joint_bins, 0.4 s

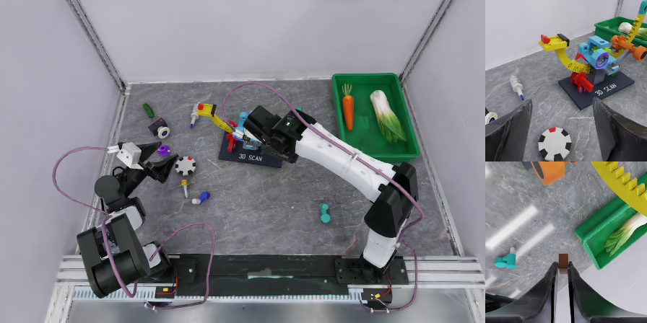R joints 50 104 101 -72 27 -19, 293 -87 201, 48 -12 -87, 79 -38 48, 9. L joints 28 71 14 77 64 -17, 298 279 204, 77 -62 15, -63 -77 1, 65. Camera -149 24 948, 48 4 -88, 1 -100 -4

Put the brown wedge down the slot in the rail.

133 123 123 151 151 165 0 128 128 128 128 128 128 207
